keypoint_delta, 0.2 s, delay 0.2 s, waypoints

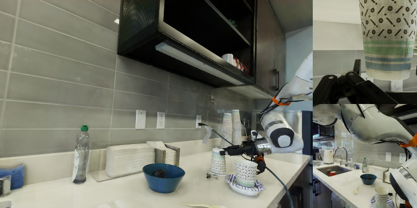R 365 171 848, -87 29 40, -42 0 -91, 72. Camera 287, -1 -8 100, 100 -7 0

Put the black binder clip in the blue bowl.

R507450490498500496502499504
